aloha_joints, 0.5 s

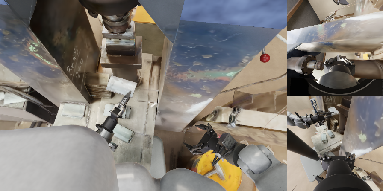R joints -7 -37 -80 128 43 4 -25, 188 -342 256, 40 43 -81, 73 -68 0, 89. L joints 70 -66 22 -101 86 18 -24, 372 -108 320, 76 -61 21, 20 -8 -98, 13. Camera 73 -137 1192, 31 -3 -95, -9 -100 0
[1.220, -1.160, 0.380, -1.759, 1.494, 0.318, -0.428, 0.15, -0.118, -0.652, -1.395, 2.240, 0.749, 0.067, -0.431, 1.00]

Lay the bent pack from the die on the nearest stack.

[1.248, -1.138, 0.393, -1.585, 1.461, 0.254, -0.664, 0.00, -0.118, -0.652, -1.395, 2.240, 0.749, 0.067, -0.431, 1.00]
